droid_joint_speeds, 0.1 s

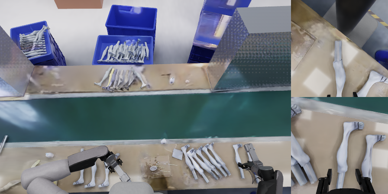R joints -61 63 57 -81 23 41 50, 248 -680 105, 34 -10 -93, 11 -98 15, 51. L joints -81 58 103 -127 2 18 -74, 243 140 108, -11 -9 -99, -65 76 0, 50. Camera 78 -29 1309, 49 -2 -87, -3 -100 1

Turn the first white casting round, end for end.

[0.00, 0.00, 0.00, 0.00, 0.00, 0.00, 0.00, 0.27, 0.28, -0.14, 0.21, 0.14, 0.23, 0.06, 0.29, 0.29]
